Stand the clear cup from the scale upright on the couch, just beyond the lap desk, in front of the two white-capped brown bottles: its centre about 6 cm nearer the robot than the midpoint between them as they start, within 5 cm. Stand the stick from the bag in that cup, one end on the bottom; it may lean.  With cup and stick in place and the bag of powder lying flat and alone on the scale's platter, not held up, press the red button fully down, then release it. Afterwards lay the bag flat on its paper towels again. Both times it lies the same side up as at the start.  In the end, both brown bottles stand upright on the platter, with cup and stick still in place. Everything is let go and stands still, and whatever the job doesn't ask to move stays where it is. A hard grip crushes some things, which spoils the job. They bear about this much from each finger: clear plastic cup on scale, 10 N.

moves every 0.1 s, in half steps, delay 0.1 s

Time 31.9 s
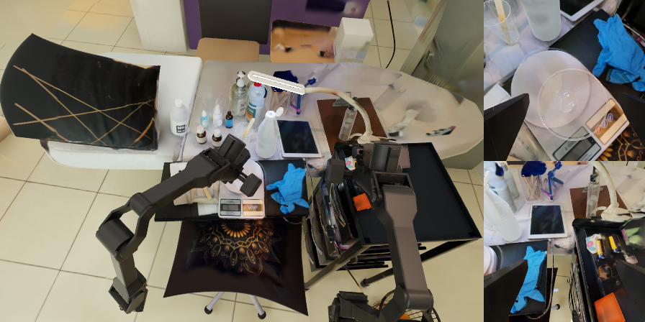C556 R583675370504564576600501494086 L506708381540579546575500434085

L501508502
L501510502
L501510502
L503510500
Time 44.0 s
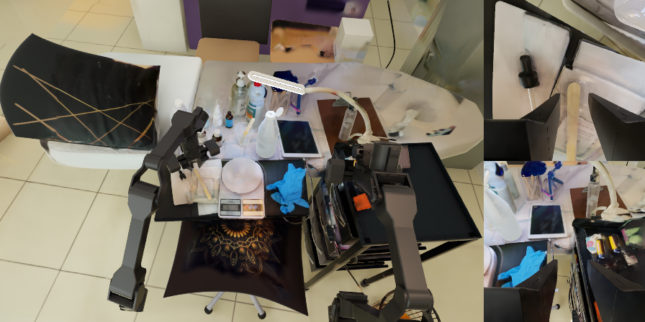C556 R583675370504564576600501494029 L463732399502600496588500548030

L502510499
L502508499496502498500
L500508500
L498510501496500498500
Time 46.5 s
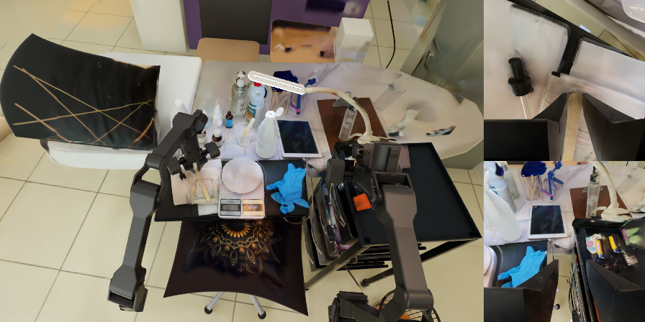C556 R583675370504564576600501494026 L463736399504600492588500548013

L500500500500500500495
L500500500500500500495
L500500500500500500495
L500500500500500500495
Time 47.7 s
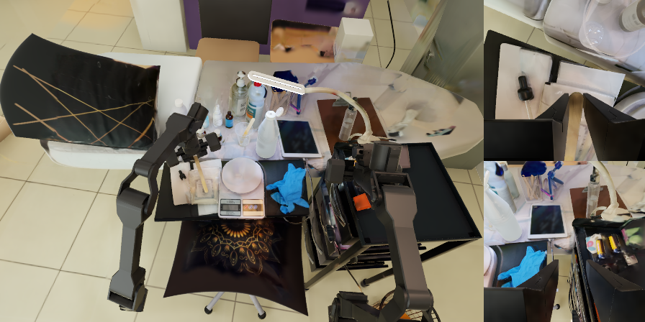C556 R583675370504564576600501494026 L464720405502597525593489536011

L502442524539512504500
L502444522538512502500
L503446523537514504500
L502450522538512505500
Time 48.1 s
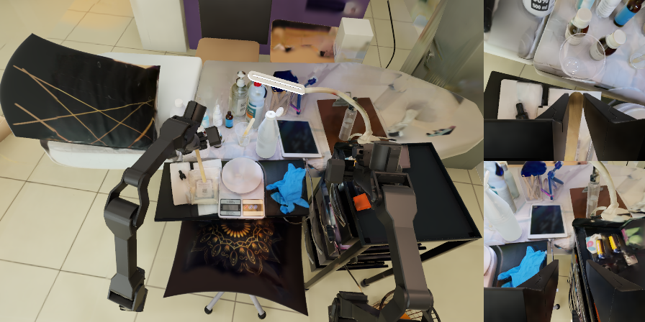C556 R583675370504564576600501494026 L464710409503588547595484525011

L504452520539512504500
L504454520539512504500
L502454519539512504500
L501460517539512504500
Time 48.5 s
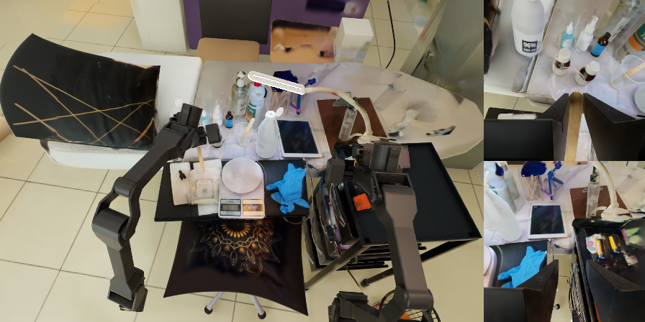C556 R583675370504564576600501494026 L465700414506571570598482510011

L501462517539512504500
L501464514539512504500
L501466514538512505500
L500468513539512504500
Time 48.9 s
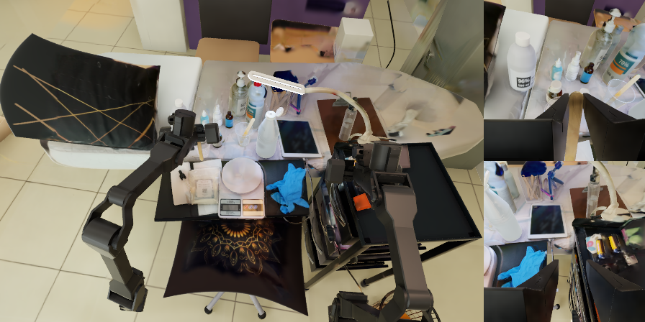C556 R583675370504564576600501494026 L466693417512550586599484496011

L503474510539512504500
L502478509539512504500
L502478509538512505500
L502480506538514505500
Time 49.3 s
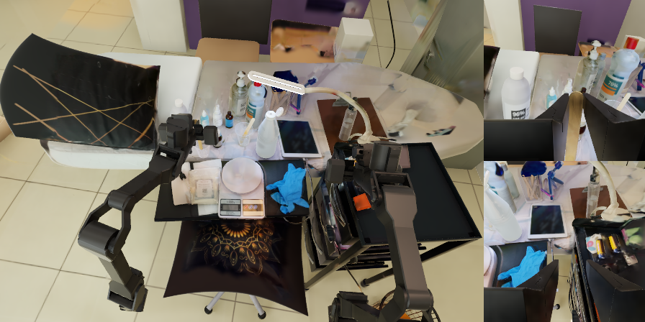C556 R583675370504564576600501494026 L466688420519525595598489484011

L501482504539512504500
L500488503539512504500
L501490502538512505500
L500494500523508502500
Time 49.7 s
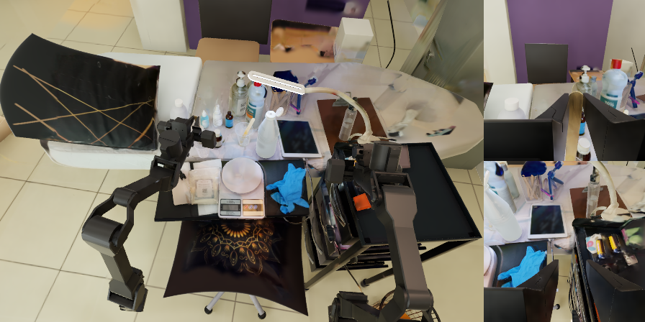C556 R583675370504564576600501494026 L466685421527500596596498473011

L502498499508504501500
hold
hold
hold
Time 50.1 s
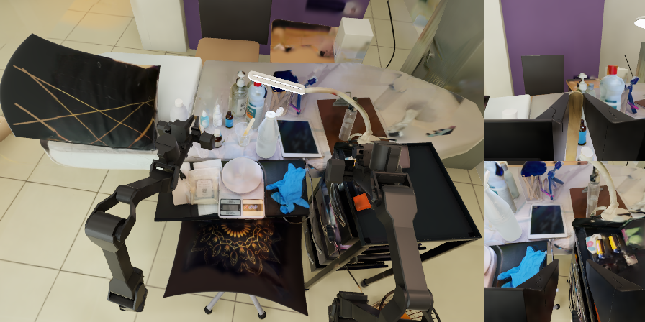C556 R583675370504564576600501494026 L466684421530494595595501470011

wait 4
L501512504
L503548510
L504588512
L504614507
L501618502497500500500
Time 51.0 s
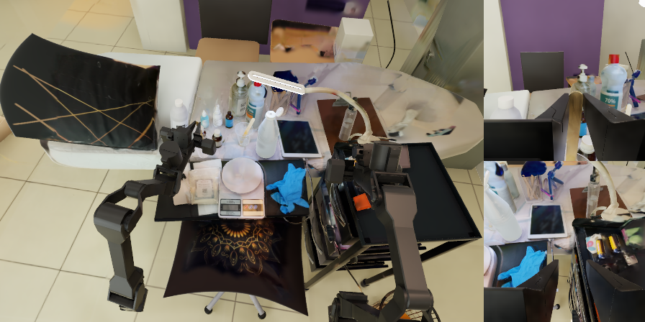C556 R583675370504564576600501494026 L467696422530494595595501470011

L498602494
L498566491
L499526496
hold
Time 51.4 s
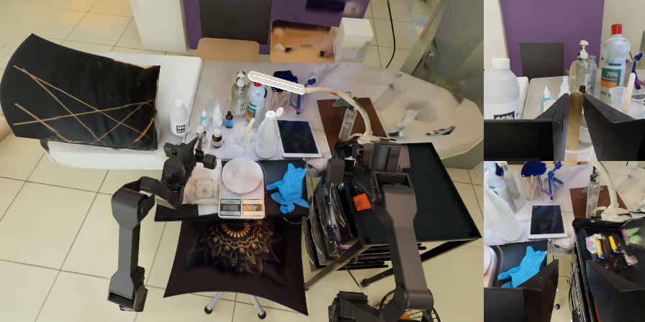C556 R583675370504564576600501494026 L466713421530495595595500470011

hold
hold
hold
L500502500500500500522
L500500500500500500522
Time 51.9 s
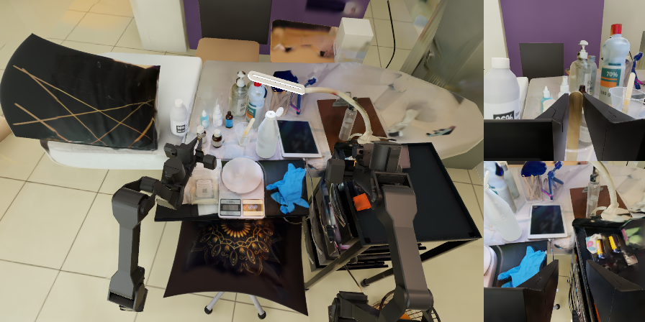C556 R583675370504564576600501494026 L466713421530495595595500470014

L500500500500498500514
hold
hold
hold
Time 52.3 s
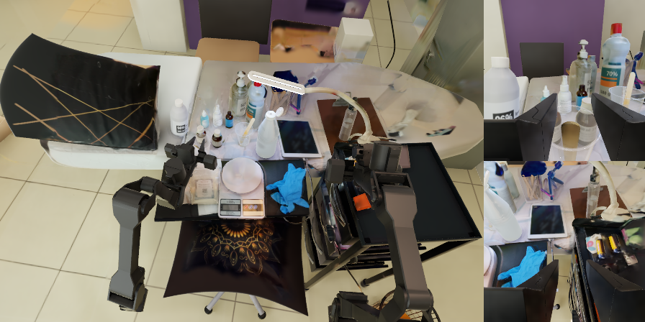C556 R583675370504564576600501494026 L467713421530495595595500470032

hold
hold
L494458487
L492418471
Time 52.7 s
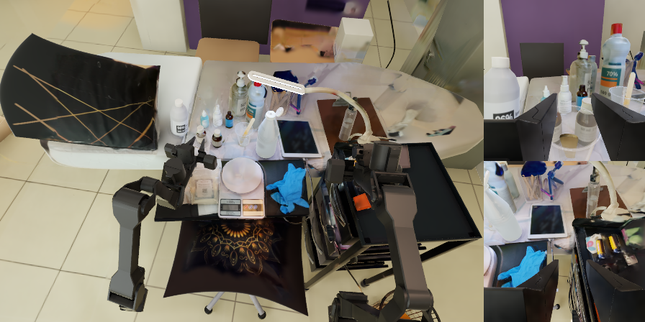C556 R583675370504564576600501494026 L466712420530495595596500470032

L495412450501502514500
L505428437500504528500
L508438431501506536500
L508438431501506536500
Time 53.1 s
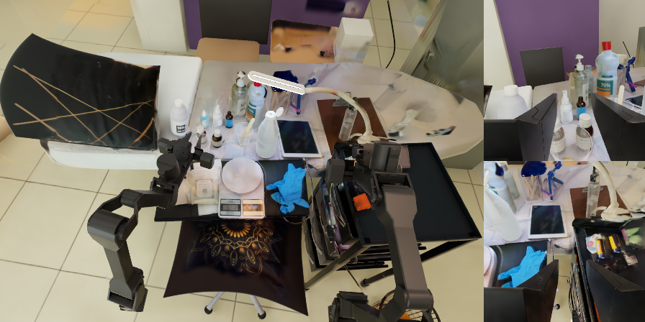C556 R583675370504564576600501494026 L466697413531497595595509469032

L504464458499504521500
L500488487499500506500
hold
hold
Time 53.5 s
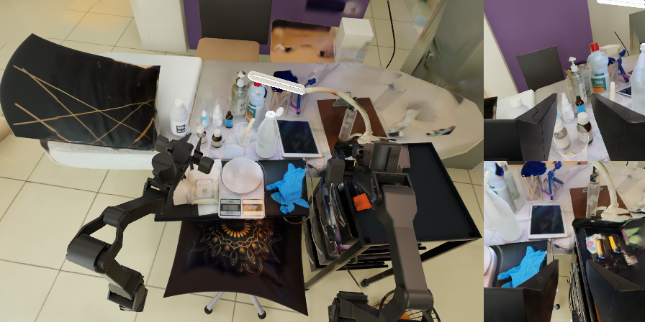C556 R583675370504564576600501494026 L467689404535502594591523466032

hold
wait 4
L503504497500500503500
L505512491500500510500
L510528484498500520500
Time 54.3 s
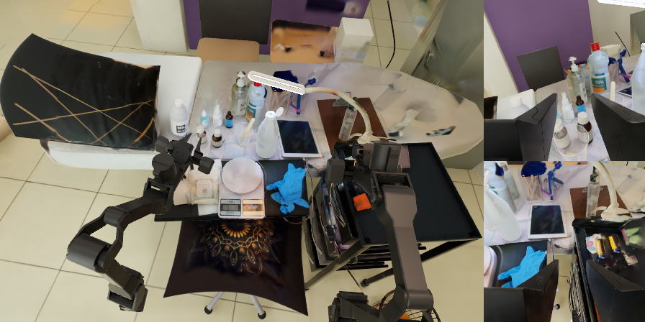C556 R583675370504564576600501494026 L467690404534502594591524466032

L515544477498500530500
L517554470498500538500
L518564462497500547500
L517570455497502554500
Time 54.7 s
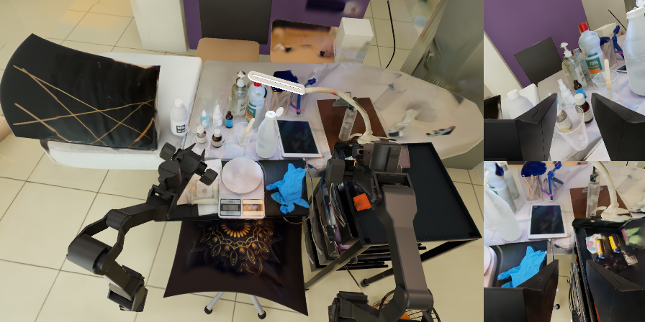C556 R583675370504564576600501494026 L470699398534512593583543464032

L517578448498506558500
L514578445499508562500
L509576441499510565500
L505574439499512565500
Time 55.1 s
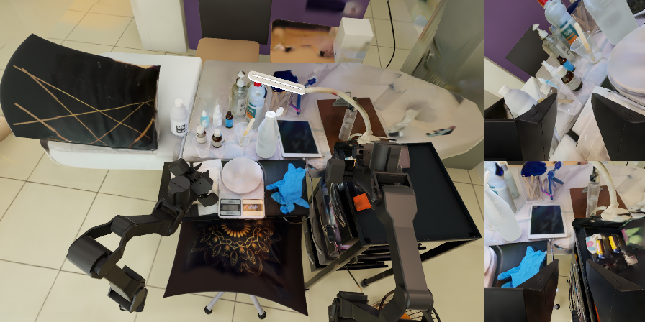C556 R583675370504564576600501494026 L473714387531527591556572460032

L499572439499514562500
L494562443500514560500
L493556447501516556500
L491546454502514550500
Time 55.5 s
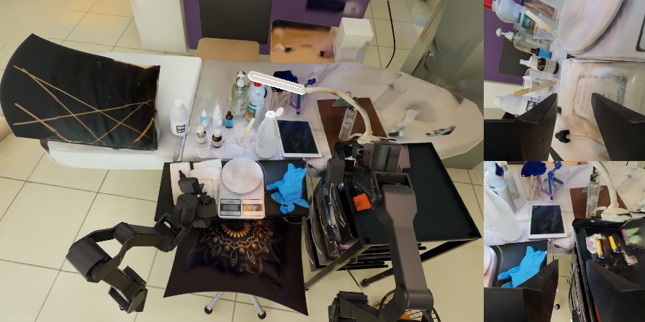C556 R583675370504564576600501494026 L473727375527540588516588455032

L490536462502512540500
L490524472501508530500
L492516484500506518500
L498506494501502507500
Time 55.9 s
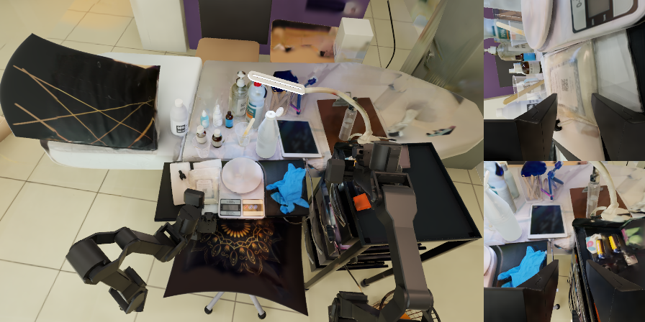C556 R583675370504564576600501494026 L471734368523546586489589455032

hold
hold
hold
hold
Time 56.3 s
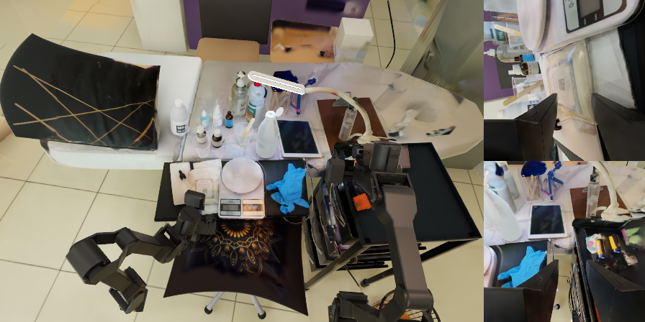C556 R583675370504564576600501494026 L471734367523546586487589456032

R495500507500498500500
R482502522499492498500
R460502546499482498500
R438508566497474497500
R415514582499468496500
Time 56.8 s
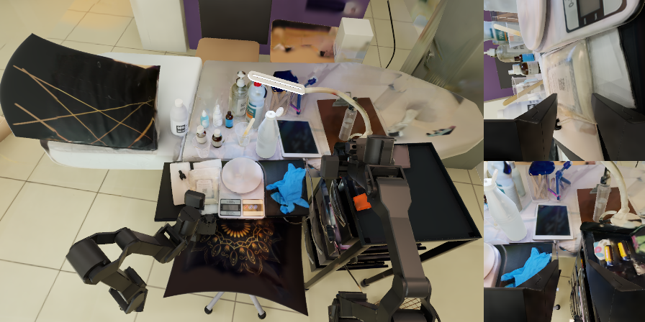C556 R578676376499565576600500502026 L471734367523546586487589455032

R392524593499462496500
R369536596499456496500
R348548595498452494500
R331564587499450493500
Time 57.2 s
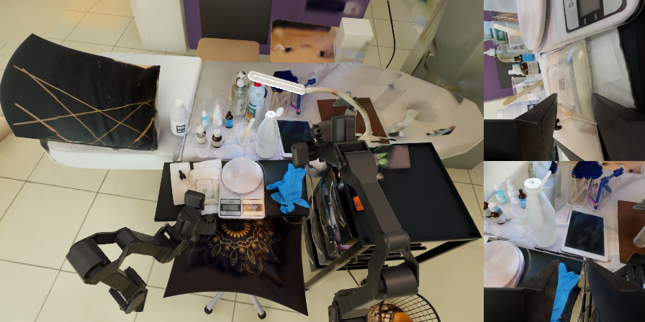C556 R555683395481567572596497529026 L471734367523546586487589455032

R315576571501450494500
R308590553501450494500
R312596535501452494500
R318600514501454494500
